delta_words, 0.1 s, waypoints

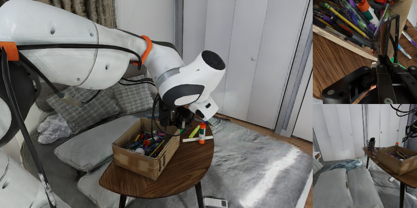R 55 414 644, -24 84 49, 2 -50 87, 5. Camera 590, -2 45 89, 100 5 0

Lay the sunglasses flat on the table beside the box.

R right 41 down 2 near 32 tipaway 7 ccw 16 tipleft 1 close 5
